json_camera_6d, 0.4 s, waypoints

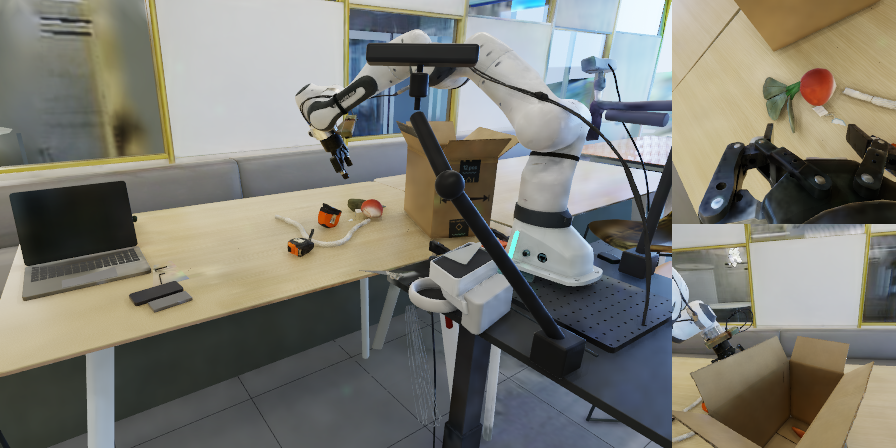R 48 -193 1551, 47 73 49, -16 61 -77, 84. Camera 496, 0 -95 -33
{"arm": {"position": [0.048, -0.193, 1.551], "rotation": [0.867, -0.286, -0.409, -0.161, 0.615, -0.772], "gripper": 0.084}}

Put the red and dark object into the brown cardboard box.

{"arm": {"position": [0.030, -0.158, 1.594], "rotation": [0.888, -0.353, -0.295, -0.045, 0.572, -0.819], "gripper": 0.084}}
